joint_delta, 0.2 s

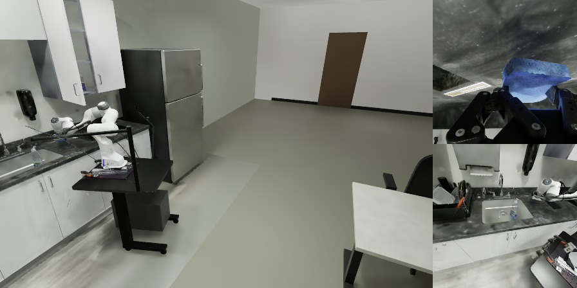R joints 97 -75 -102 -110 -122 109 93, 663 -310 54, 37 -54 -75, 83 56 0, 59. Camera -1179 1818 972, 10 -91 -39, -99 -11 0

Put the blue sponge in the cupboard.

R470508511478501509489460
